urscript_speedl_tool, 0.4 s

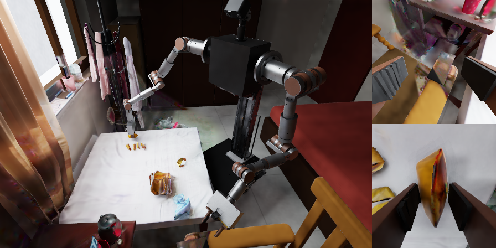R -459 1068 1389, 0 100 0, -8 0 100, 37. L 112 893 487, -59 67 -45, -60 0 80, 72. Base. Camera 1111, 0 56 83, 100 0 0

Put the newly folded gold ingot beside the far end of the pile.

speedl(in_tool([-0.001, 0.001, 0.018, 0.00, 0.00, 0.00]), a=5) # right
rq_move(134) # right
speedl(in_tool([0.000, 0.000, 0.000, 0.00, 0.00, 0.00]), a=5) # left
rq_move(0) # left
set_base([0.000, 0.000, 0.000])
